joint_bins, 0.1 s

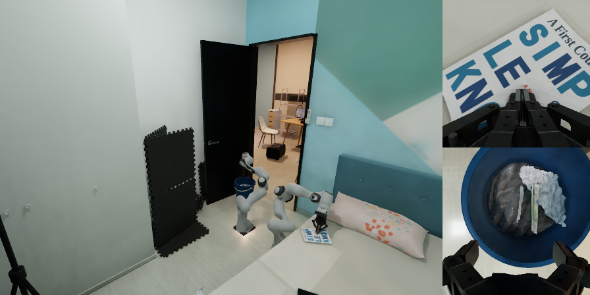R joints -26 -64 -66 -96 -66 76 -56, -447 -637 439, -12 -7 -99, -99 1 11, 85. L joints 44 -62 39 -133 9 93 16, -4 579 490, 47 8 -88, 16 -99 0, 1. Camera 1517 1146 1653, -62 -72 -30, -76 65 0

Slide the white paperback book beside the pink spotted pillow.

128 128 128 128 128 128 128 254 127 128 133 132 129 124 132 0
